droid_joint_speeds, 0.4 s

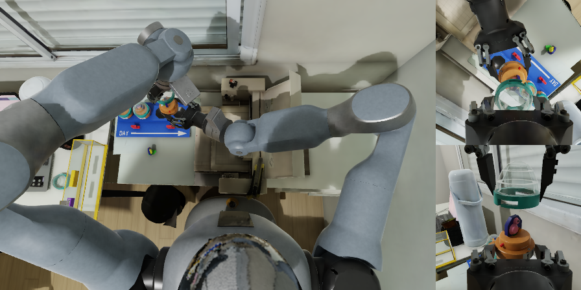R joints -144 -71 85 109 97 20 24, 462 220 206, 46 83 -31, 86 -51 -9, 64. L joints 88 73 -58 -103 -36 -1 64, 468 213 296, 17 29 -94, -69 72 10, 64. Camera 145 9 1002, 22 5 -97, 1 -100 -5

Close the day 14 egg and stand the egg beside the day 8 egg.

[0.00, 0.00, 0.00, 0.00, 0.00, 0.00, 0.00, 0.78, 0.12, -0.07, -0.05, -0.04, 0.11, 0.12, -0.03, 0.78]
